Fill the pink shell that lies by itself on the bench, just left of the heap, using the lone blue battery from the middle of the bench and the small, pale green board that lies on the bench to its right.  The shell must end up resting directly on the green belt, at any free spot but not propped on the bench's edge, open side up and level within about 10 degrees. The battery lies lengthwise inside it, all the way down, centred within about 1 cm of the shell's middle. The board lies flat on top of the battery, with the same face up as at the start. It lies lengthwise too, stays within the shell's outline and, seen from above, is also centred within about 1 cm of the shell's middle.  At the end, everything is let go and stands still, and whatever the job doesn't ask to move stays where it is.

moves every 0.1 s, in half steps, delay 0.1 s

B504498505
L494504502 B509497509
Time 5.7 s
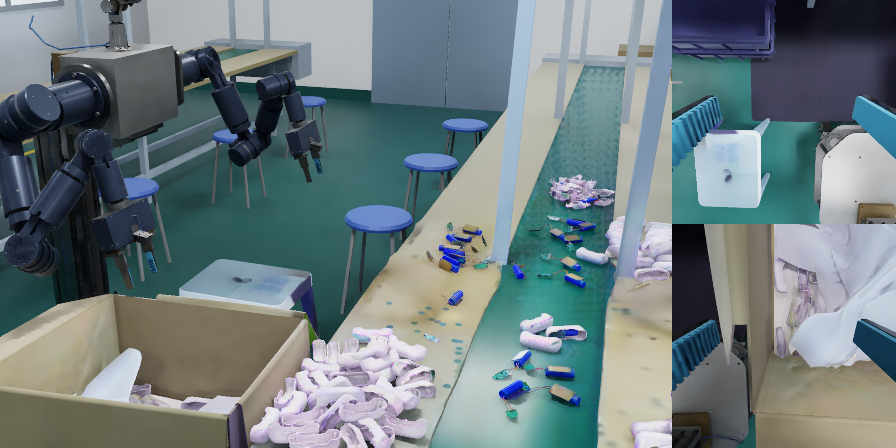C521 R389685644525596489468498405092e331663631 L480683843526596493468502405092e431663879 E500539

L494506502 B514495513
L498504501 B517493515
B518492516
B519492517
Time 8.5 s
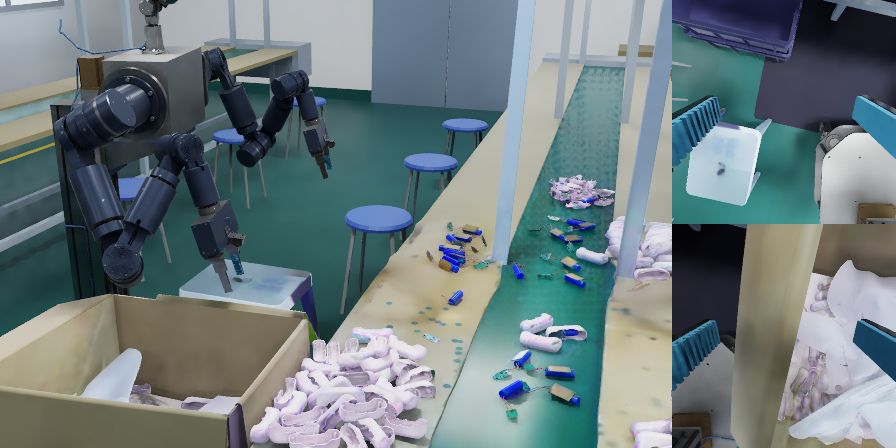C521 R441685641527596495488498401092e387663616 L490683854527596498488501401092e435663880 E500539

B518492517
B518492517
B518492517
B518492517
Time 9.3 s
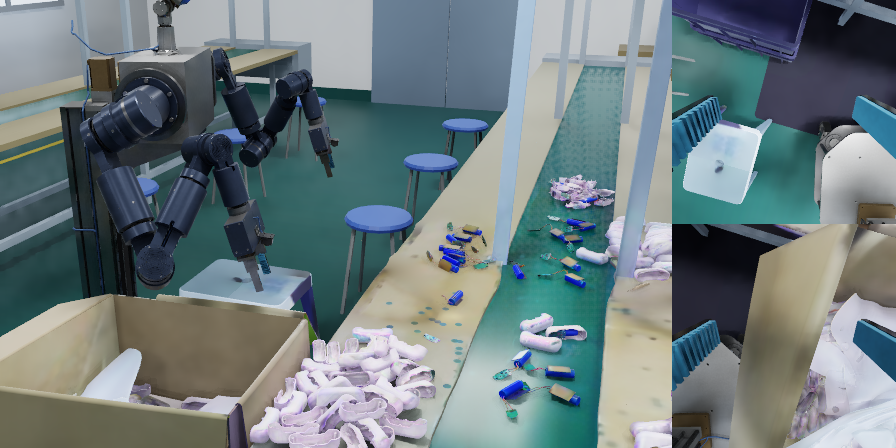C521 R459685642527596497494498400092e406663614 L493683858527596500495501400092e436663880 E500539

B519492517
B519492517
B519491517
B518491518
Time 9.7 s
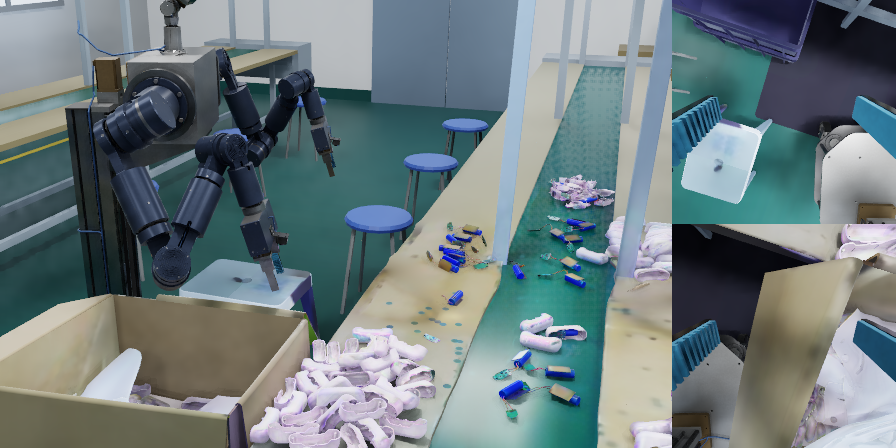C521 R467685643527596497497498400092e415663613 L494683860527596501498501400092e437663880 E500539

B518491517
B518492517
B518492517
B518492517
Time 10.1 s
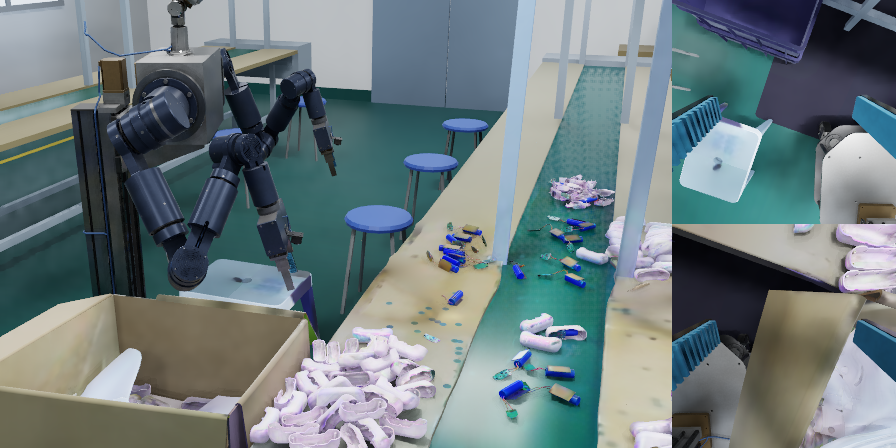C521 R475685644527596498500498400092e424663613 L495683862527596502501501400092e437663880 E500539

B518492517
B518492517
B518492517
B518492517
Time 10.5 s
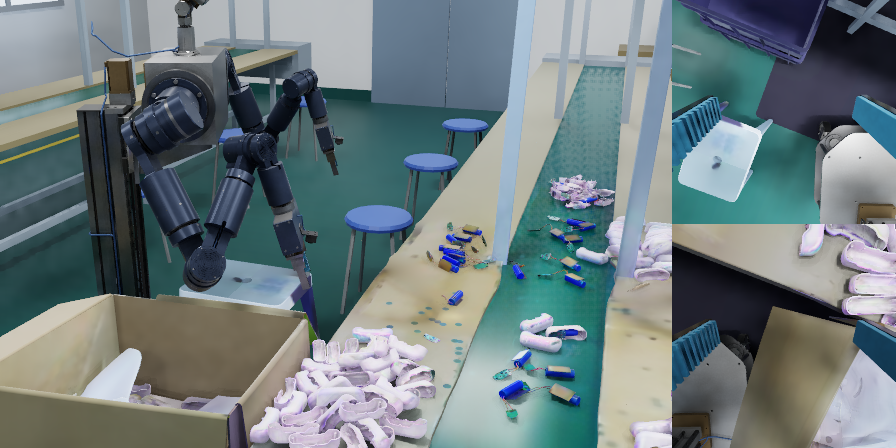C521 R482685646527596499504498400092e433663613 L496683864527596503504501400092e438663880 E500539

B518492518
B518492517
B518492517
B519492517
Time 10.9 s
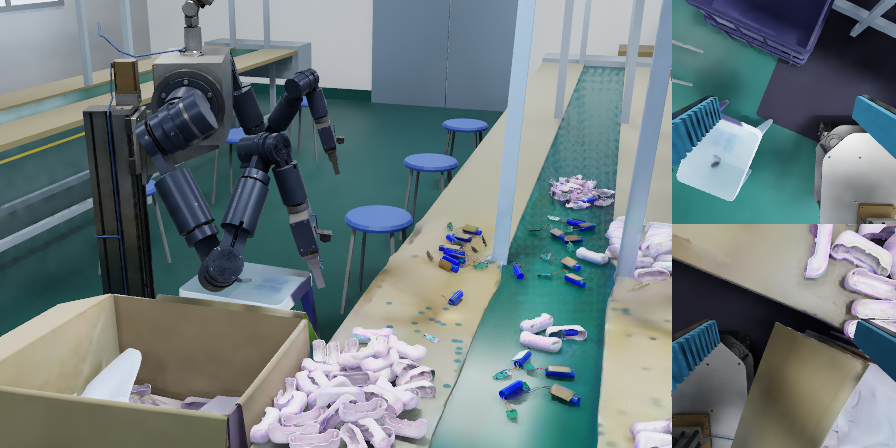C521 R489685647527596500506498400092e441663613 L497683866527596503507501400092e438663880 E500539

B519492517
B519493517
B519493517
B519493517
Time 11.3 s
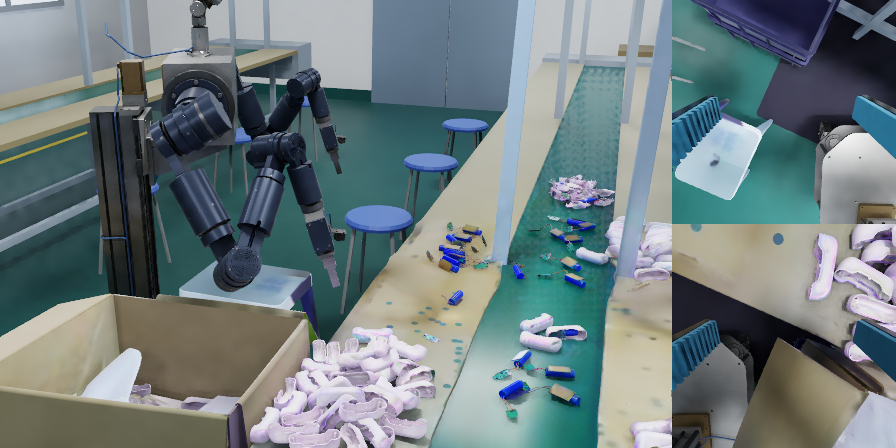C521 R497685649527596501510498400092e450663613 L498683867527596504510501401092e439663880 E500539

B519494517
B519494517
B519494517
B519495518
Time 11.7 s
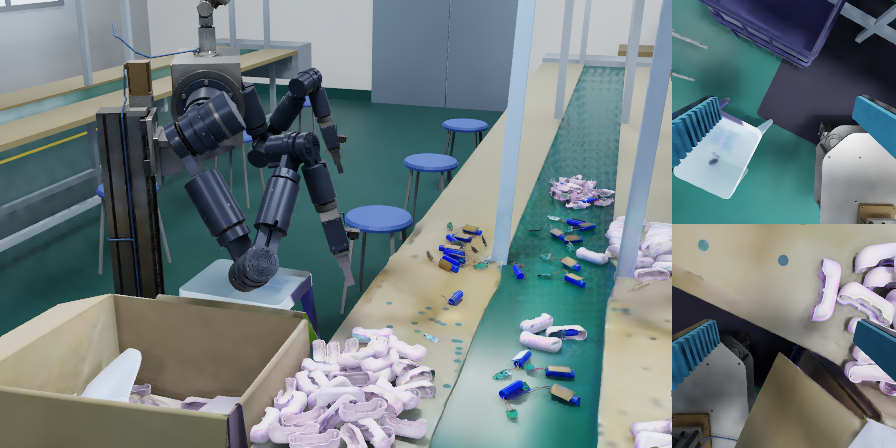C521 R505685650527596502513498401092e458663613 L499683869527596505513501401092e439663880 E500539

B519495517
B519495517
B519494517
B519494517
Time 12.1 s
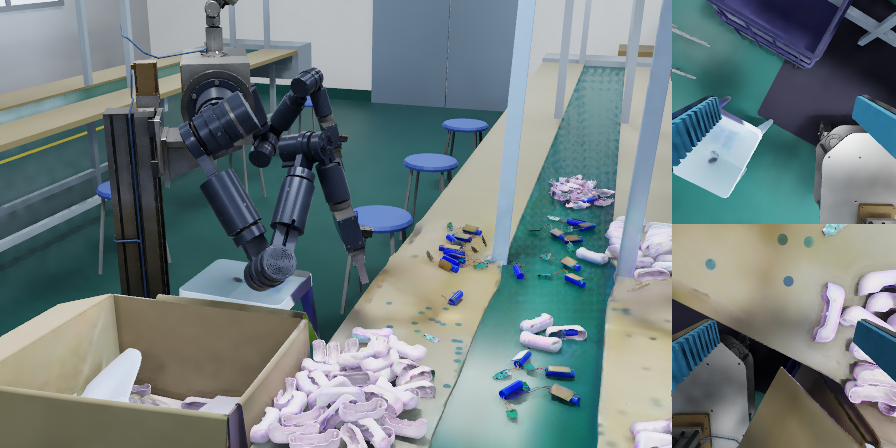C521 R513685653527596502516498401092e468663614 L500683872527596506517501401092e440663880 E500539

B519494518
B520494518
B520495517
B520495517
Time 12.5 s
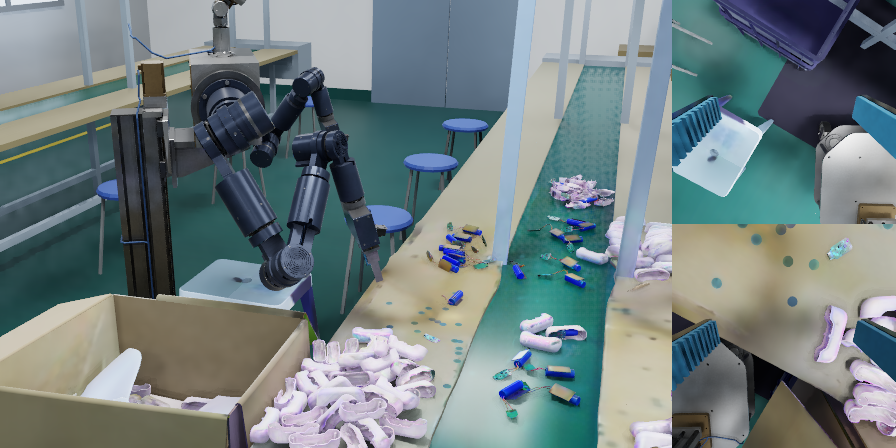C521 R521685656527596503519498402092e477663616 L501683874527596507520501402092e440663881 E500539

B520495517
B515496512
B510497508
B505499505
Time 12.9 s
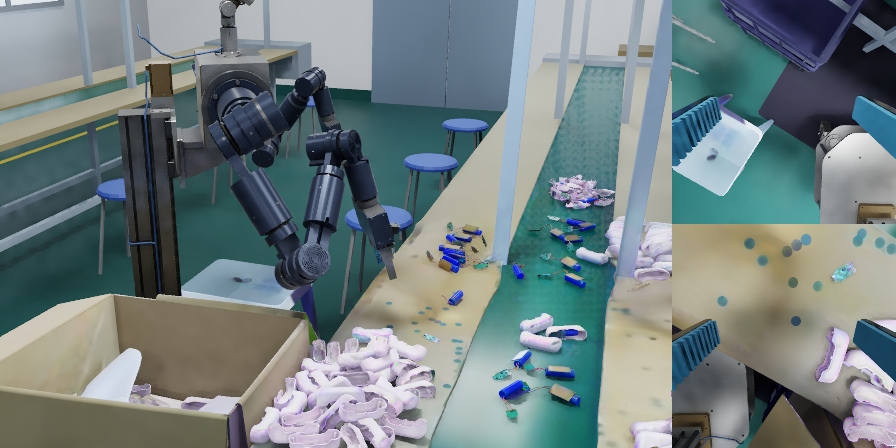C521 R528685659527596504522498402092e485663617 L502683876526596508523501403092e441663881 E500539

hold
hold
hold
hold
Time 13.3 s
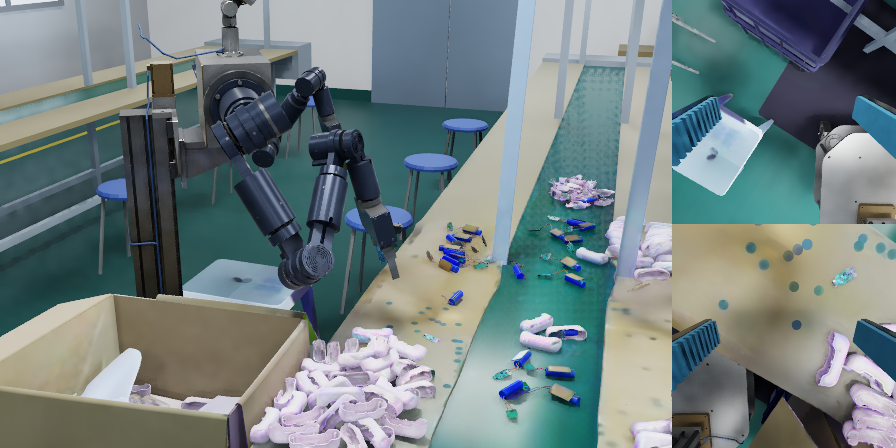C521 R529685659527596504523498403092e487663617 L501683876526596508523501403092e441663881 E500539

hold
R498504501500500502500e502500500
R494514509494500507500e511496505
R488528518489500512500e523490507
R481538518484502517500e532486512
R476546513477504519500e540482515
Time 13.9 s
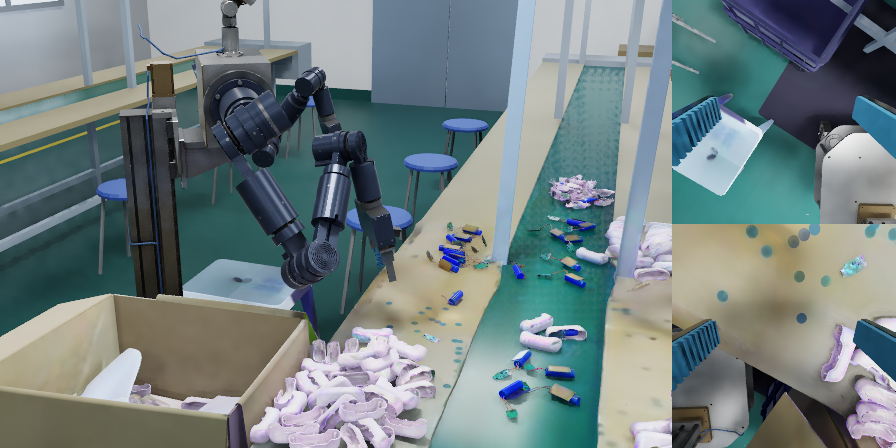C521 R527689662520598499522494403092e490661619 L501683876526596508523501403092e441663881 E500539

R473548502469506517500e545476519
R472548489463510516500e546474521
R475544474458514515500e548472524
R481538459455516510500e546470523
